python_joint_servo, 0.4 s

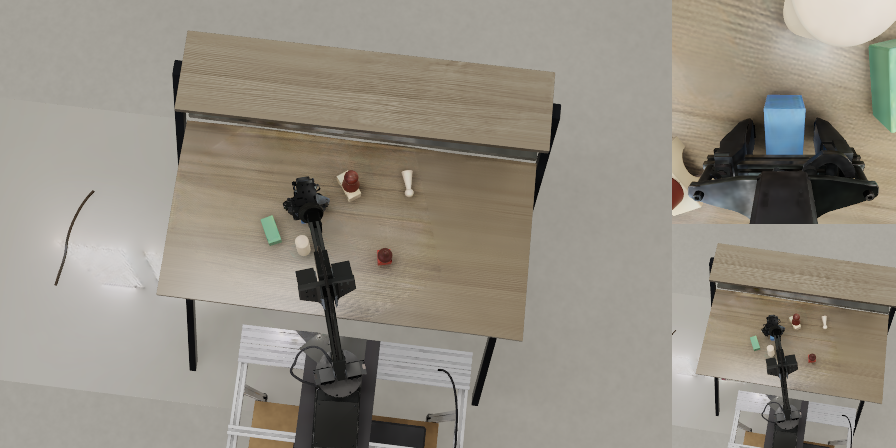R joints 15 29 4 -1 56 4, 360 94 16, -1 0 -100, -15 99 1, 49. Camera -116 0 2019, 22 1 -98, 6 -100 0
arm.servo_j([0.265, 0.513, 0.074, -0.014, 0.985, 0.077])
arm.gripper.move(0.049)

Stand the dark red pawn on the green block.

arm.servo_j([0.264, 0.419, 0.018, -0.027, 1.133, 0.072])
arm.gripper.move(0.050)
